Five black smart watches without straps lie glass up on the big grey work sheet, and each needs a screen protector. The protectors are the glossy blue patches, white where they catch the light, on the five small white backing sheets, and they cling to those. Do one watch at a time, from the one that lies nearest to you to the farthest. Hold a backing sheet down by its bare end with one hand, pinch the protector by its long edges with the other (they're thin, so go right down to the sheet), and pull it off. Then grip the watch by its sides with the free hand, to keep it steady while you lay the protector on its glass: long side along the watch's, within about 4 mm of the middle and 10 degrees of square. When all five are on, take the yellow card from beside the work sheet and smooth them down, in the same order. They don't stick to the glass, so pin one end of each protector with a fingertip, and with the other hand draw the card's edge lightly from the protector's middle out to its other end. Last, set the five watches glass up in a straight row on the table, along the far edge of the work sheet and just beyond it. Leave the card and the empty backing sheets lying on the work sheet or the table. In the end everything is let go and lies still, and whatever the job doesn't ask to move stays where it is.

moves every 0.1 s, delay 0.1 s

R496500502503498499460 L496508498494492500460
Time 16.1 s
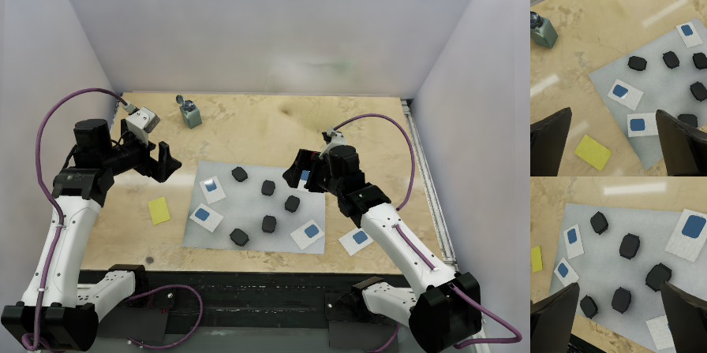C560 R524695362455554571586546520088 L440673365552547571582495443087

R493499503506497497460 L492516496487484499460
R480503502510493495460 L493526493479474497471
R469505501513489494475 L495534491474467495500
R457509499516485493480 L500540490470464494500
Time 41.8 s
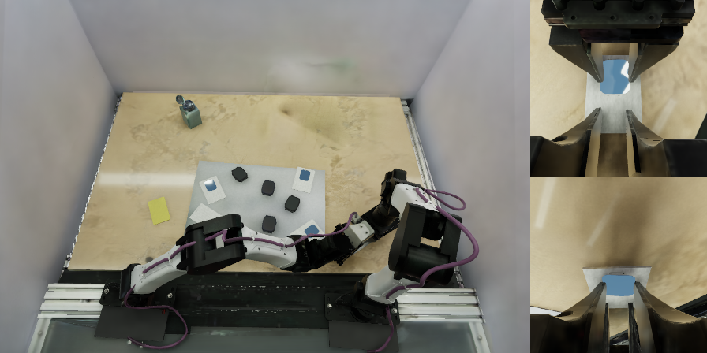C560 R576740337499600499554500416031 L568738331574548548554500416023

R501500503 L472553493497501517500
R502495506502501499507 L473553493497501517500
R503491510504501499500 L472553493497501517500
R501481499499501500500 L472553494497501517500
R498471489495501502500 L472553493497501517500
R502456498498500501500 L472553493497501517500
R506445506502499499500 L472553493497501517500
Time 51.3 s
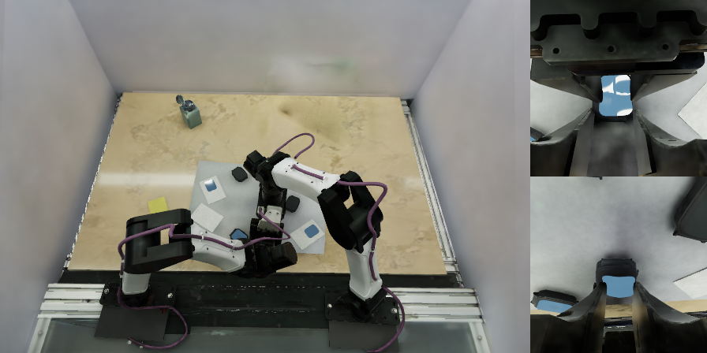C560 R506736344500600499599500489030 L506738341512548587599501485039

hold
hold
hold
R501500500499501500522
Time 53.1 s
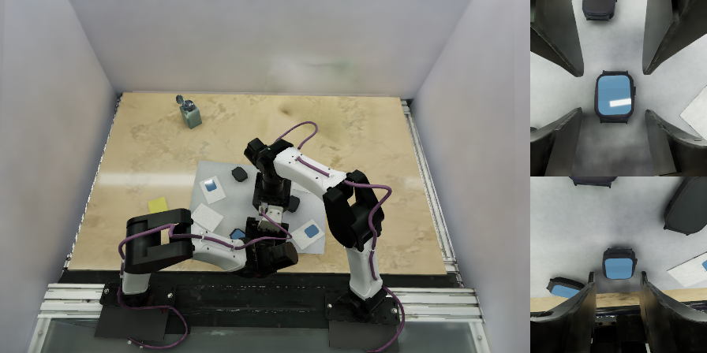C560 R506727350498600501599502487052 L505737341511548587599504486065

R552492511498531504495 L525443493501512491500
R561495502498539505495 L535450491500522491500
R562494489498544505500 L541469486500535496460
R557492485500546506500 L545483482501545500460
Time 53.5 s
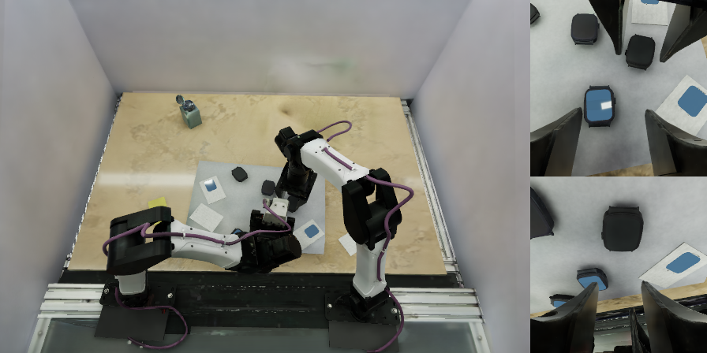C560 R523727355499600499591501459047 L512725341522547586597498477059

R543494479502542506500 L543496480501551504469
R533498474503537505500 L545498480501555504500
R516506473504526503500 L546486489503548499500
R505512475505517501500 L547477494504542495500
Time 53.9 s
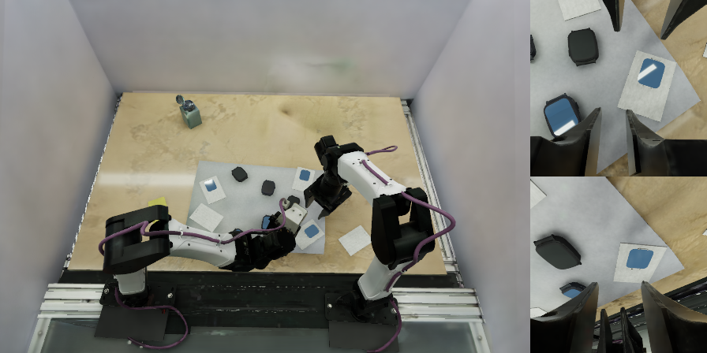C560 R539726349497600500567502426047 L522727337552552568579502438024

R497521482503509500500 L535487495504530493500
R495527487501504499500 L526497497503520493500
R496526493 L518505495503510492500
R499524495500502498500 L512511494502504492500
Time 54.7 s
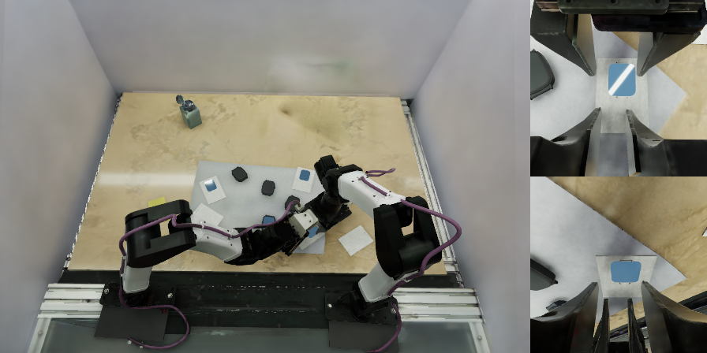C560 R539735343497600501559503419047 L530735337569551552559502420024

R502509493499500498500 L503497495501501495500
R502509492 L503496495501501495500
R503508492498500497500 L502495495501501495500
R503508492498500498500 L501496495501501496500
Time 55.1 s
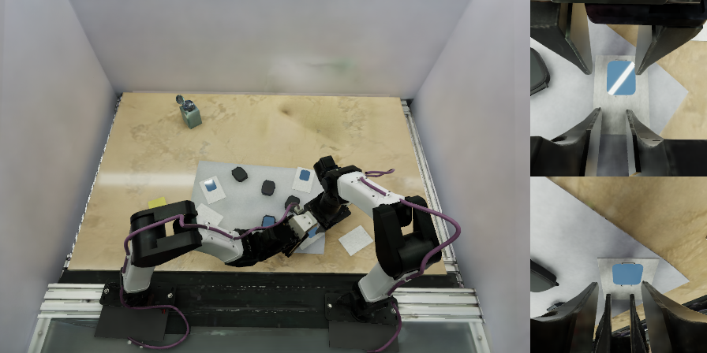C560 R539736343497600502559503420047 L531737337569550552559502420024

R503507492498500498500 L501495495501501496500
R503506492 L501495495500501497500
R503505493 L500495495
R502503496 L500495495
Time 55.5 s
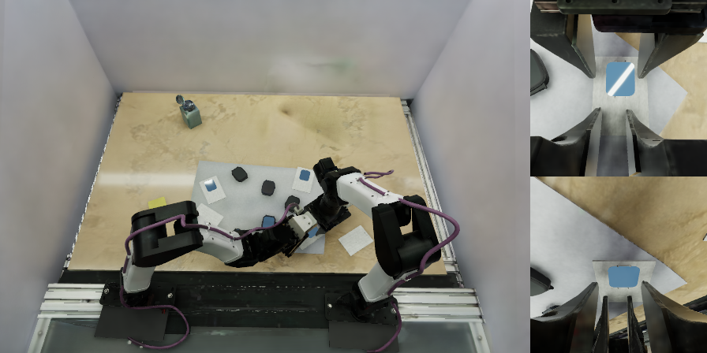C560 R539737342498600500560501420047 L531737337570549552559501419024

L500495495
L500496497
L500496498
L500496499
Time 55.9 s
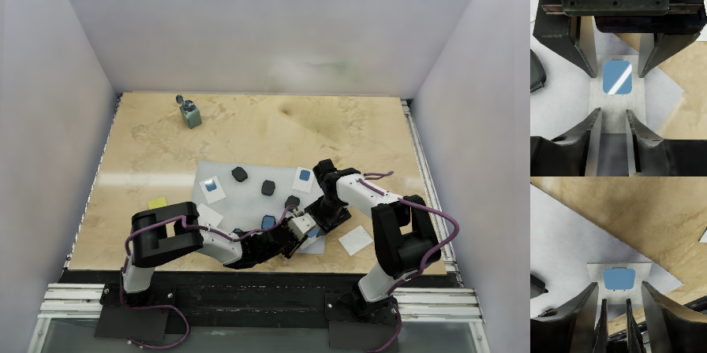C560 R539738341499600500559501420047 L531737336571548552559501419024

L500496499
L500496499
L500496500
L501496500
L501496500
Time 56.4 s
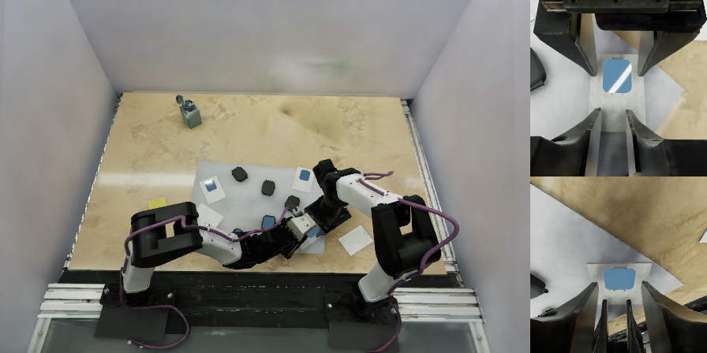C560 R539738341499600500559501420047 L530737335571548552559500419024

L501497500
L502498500
hold
hold
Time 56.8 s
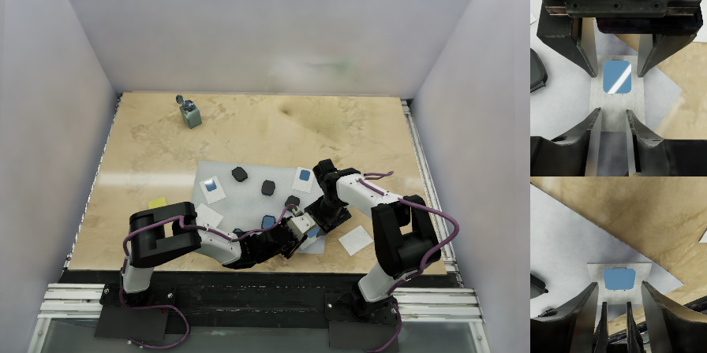C560 R539738341499600500559501420047 L531737335571548552559500419024

hold
R499501500 L503499500501500499500
R499502501501501500500 L504499500501500498500
R499504501 L504502499
R499505501 L503504499501500499500
R500505501 L496515498499500503500
R500504501 L488527496498501508500
R500505501 L482537495497501512500
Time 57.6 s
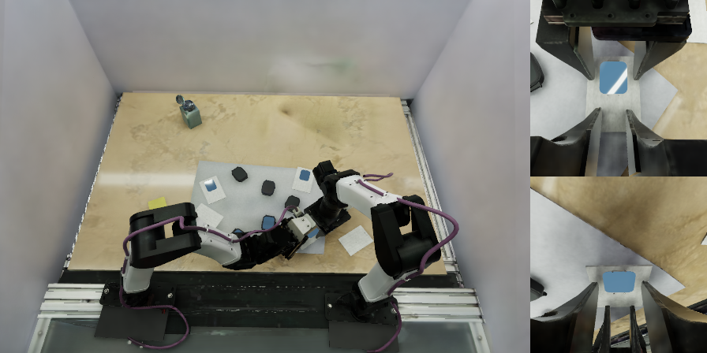C560 R539739341499600501559501419047 L531736335572547551558500419024

R500506501 L475547493496501516500
R500505501 L477544494496501515500
R500504501 L478541494496500514500
R500503501 L478541495496500514500
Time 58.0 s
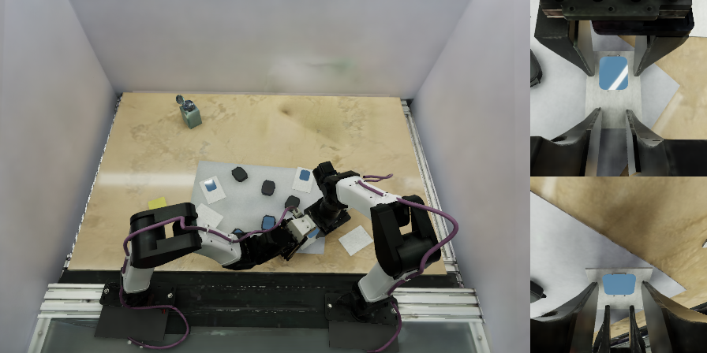C560 R539740341499600501559502419047 L530737334571548551558500418024

R500503501 L478541495497500514500
R500503501 L478541495497500514500
R500503501 L478541495497500514500
R500503501 L478540494496500514500
R500503501 L478540494496500514500
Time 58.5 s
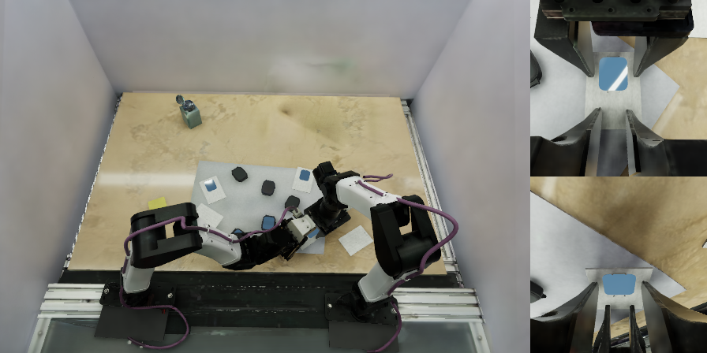C560 R539740341499600501559502419047 L531738334571548551558500418024

R500503501 L478540494496501515500
R500501500 L478540494496500515500
R501500500499500499500 L478540494496500514500
R501500500499500499481 L478539495497500514500
R501500500499500499481 L478539495497500514500
R500500502500500500486 L478540494496500514500
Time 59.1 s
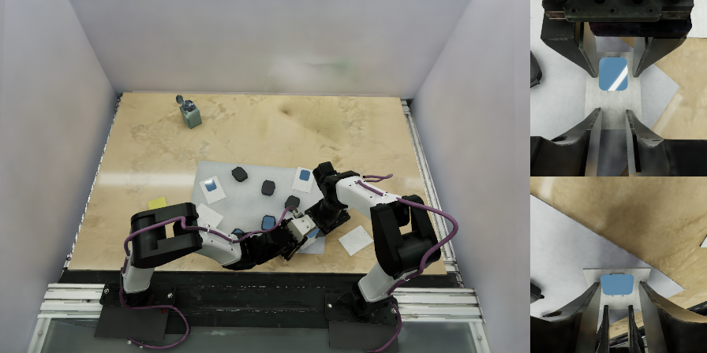C560 R540740341499600500559501419037 L531738334572548551558500418024

R499500503 L478540494496500515500
R499500503 L478540494496501515500
R499500503 L478540494496500515500
R498495506502500500500 L478539494497500514500
R497491510503500501500 L478539495497500514500
R500481500499500499500 L478539495496500514500
R504472489494500498500 L478540494496501514500
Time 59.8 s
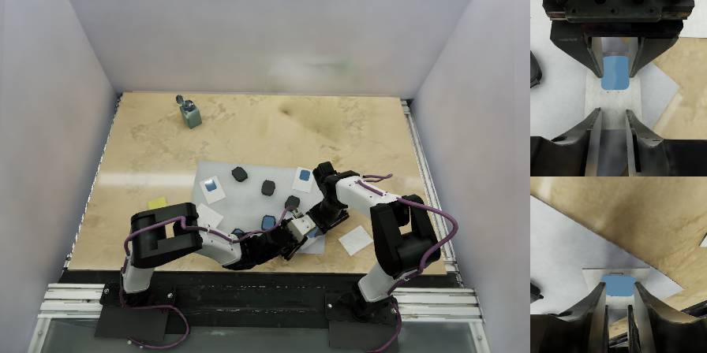C560 R539740341499600500559501419031 L531738334572548551558500418024

R502457494497499499500 L478540494496501515500
R500446498500497501500 L478540494496500515500
R496452505502493502500 L484530497498500511500
R493464507501490503500 L491520499499500506500
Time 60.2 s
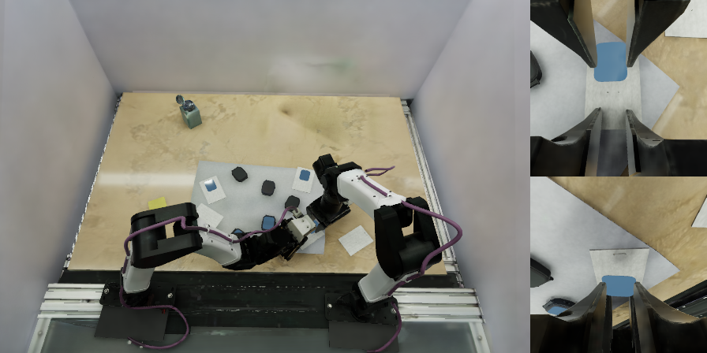C560 R539731343500600500559500419031 L531738334572548551558500418024

R490479506498485502500 L501502502501499500500
R488487506496482502500 L511485505502499494500
R485489511496479502500 L510479505502499495500
R484487514497479503500 L509474505502499497500
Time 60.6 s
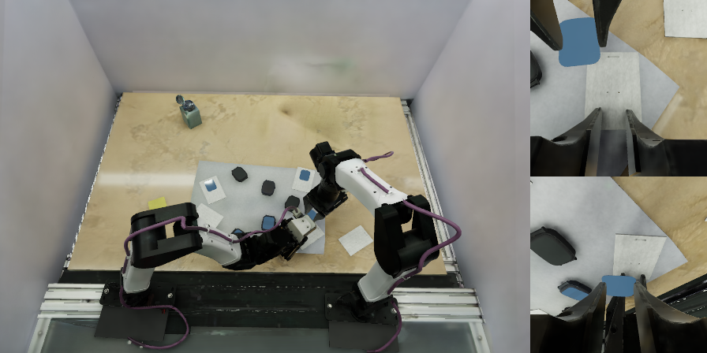C560 R536726348499600501567502426031 L531737334572548551558500418024

R483485516497478504500 L506463510501496497540
R483485515497478504500 L504452514501493496540
R483485514497478504500 L495454527500484498531
R483485513496478504500 L485463539499476501500
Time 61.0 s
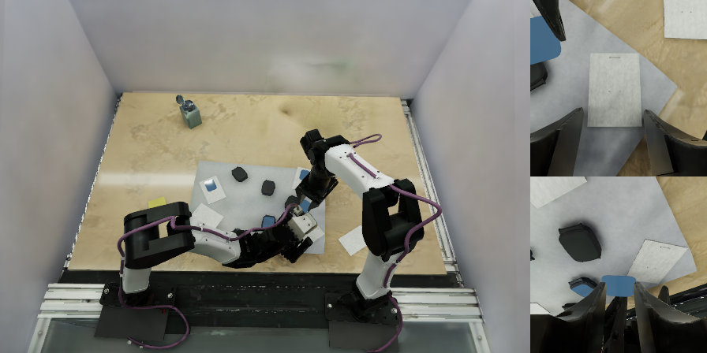C560 R531725355498600501579502438031 L530733335570550551559500419063

R483485513497479504500 L477476555497468506500
R483485514497480504500 L469484568495462509500
R485490513499484503500 L478482568497464504500
R487494513500487503500 L487482561500469500500
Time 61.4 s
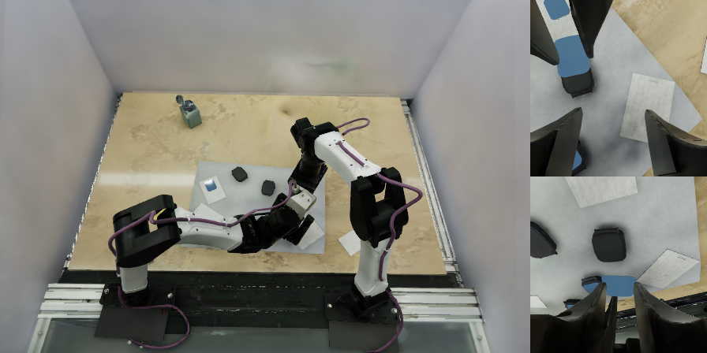C560 R526724363497600501588503452031 L526725348552555565578500437064

R492505507501492501500 L493503538501479499500
R496514503501495500500 L496518521502486499500
R497517499501497499500 L498524510502491499500
R499520496 L500523507503493498500
